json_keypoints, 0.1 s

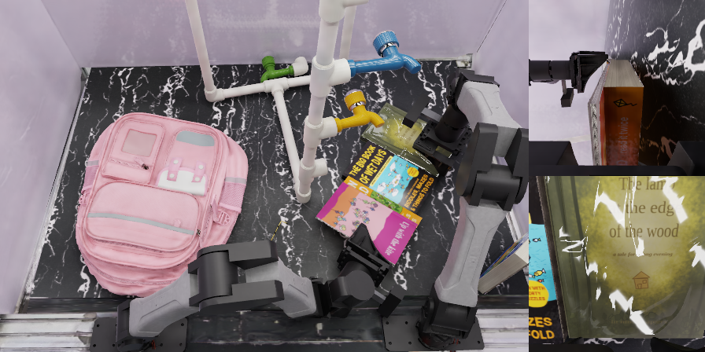R 403 -424 25, 1 3 -100, 80 -60 -1, 73. L 212 -174 42, 79 -58 -20, -16 12 -98, 30. Camera -175 17 953, 51 2 -86, 0 -100 -3
{"right": {"points": [401.6, -427.5, 144.5, 365.8, -395.6, 25.1, 440.2, -451.8, 24.1]}, "left": {"points": [117.2, -104.5, 66.4, 208.1, -170.6, 17.4, 216.3, -176.7, 66.5]}}

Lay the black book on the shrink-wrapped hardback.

{"right": {"points": [431.7, -405.6, 143.1, 399.8, -371.2, 23.1, 474.3, -428.3, 23.7]}, "left": {"points": [118.8, -103.1, 65.9, 212.1, -170.8, 31.2, 215.4, -173.4, 50.7]}}
